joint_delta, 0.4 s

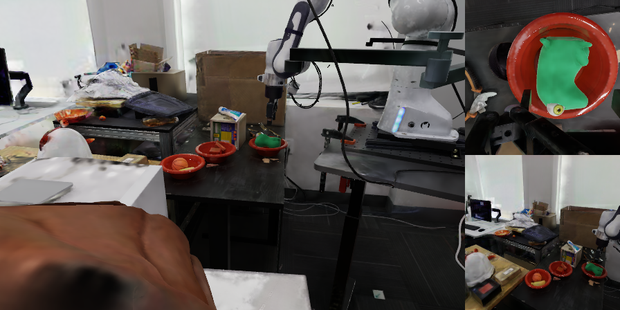R joints -20 38 3 -129 -11 170 -22, 500 -137 145, 2 -1 -100, -22 98 -2, 84. Camera 5 1104 558, 45 -80 -39, -87 -49 0

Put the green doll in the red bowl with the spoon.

R483444517479509451493499
